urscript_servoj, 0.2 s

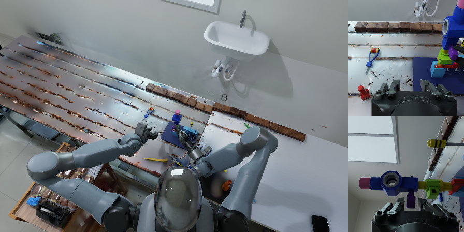R joints -131 -68 57 119 -141 30 -70, 529 31 153, 80 60 0, 1 -2 -100, 28. L joints 117 26 -83 -128 -124 21 -39, 506 152 131, 66 -26 -71, -36 -93 0, 43. Camera -125 12 1229, 56 2 -83, 7 -100 2
servoj([-2.2840, -1.1858, 1.0014, 2.0712, -2.4675, 0.5149, -1.2156]) # right
rq_move(187) # right
servoj([2.0448, 0.4474, -1.4414, -2.2283, -2.1555, 0.3729, -0.6860]) # left
rq_move(149) # left

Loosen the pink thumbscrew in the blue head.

servoj([-2.2776, -1.1435, 0.9569, 2.1459, -2.4997, 0.5337, -1.2667]) # right
rq_move(181) # right
rq_move(147) # left
